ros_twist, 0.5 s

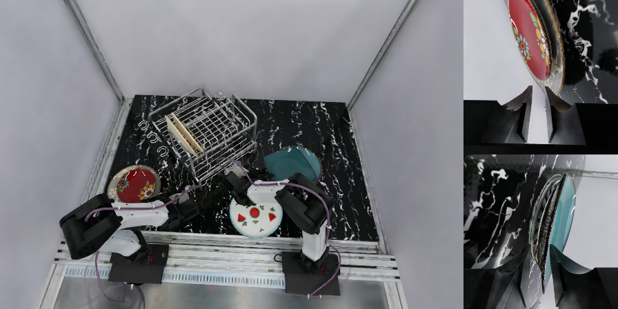R 312 -160 59, 78 -43 -46, 35 -31 88, 22. L 178 311 65, 64 57 -51, -40 -32 -86, 16. Camera -144 -25 994, 51 2 -86, 5 -100 1

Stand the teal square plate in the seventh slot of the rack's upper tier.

right_twist: {linear: {x: 0.012, y: -0.012, z: -0.013}, angular: {x: 0.01, y: -0.02, z: 0.04}}
right_gripper: {position: 0.014}
left_twist: {linear: {x: 0.000, y: 0.000, z: 0.000}, angular: {x: 0.00, y: 0.00, z: 0.00}}
left_gripper: {position: 0.017}
